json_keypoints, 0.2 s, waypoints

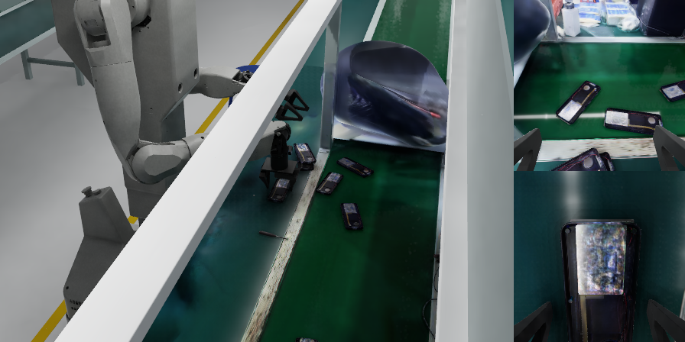R 420 59 20, -1 14 -99, 100 4 0, 76. L 442 244 208, 93 -1 -38, 0 -100 3, 89. Base. Head 0 66. Camera 900 -1669 1150, -26 82 -51, 95 31 0
{"right": {"points": [420.7, 41.4, 138.8, 371.7, 56.7, 20.1, 468.0, 60.4, 20.0]}, "left": {"points": [331.1, 245.7, 253.6, 442.0, 189.6, 209.7, 442.4, 298.4, 206.8]}, "base": [0.0, 0.0, 0.000], "head": [0.000, 1.155]}

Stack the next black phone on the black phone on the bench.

{"right": {"points": [426.1, 33.7, 144.8, 377.3, 48.2, 25.8, 474.4, 50.8, 25.9]}, "left": {"points": [331.2, 245.7, 253.7, 442.1, 189.6, 209.8, 442.5, 298.4, 206.9]}}
